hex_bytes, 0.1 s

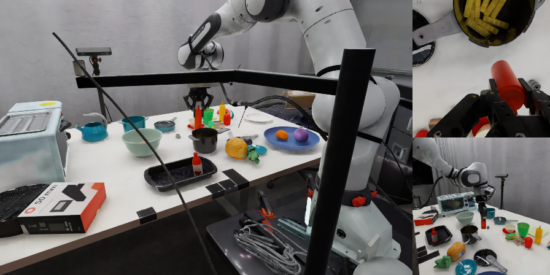R -38 350 1141, -1 100 1, -99 -1 -17, 33. Camera 485, 0 38 93, 100 0 0

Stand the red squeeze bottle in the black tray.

7F87FD7FF800800800FFF
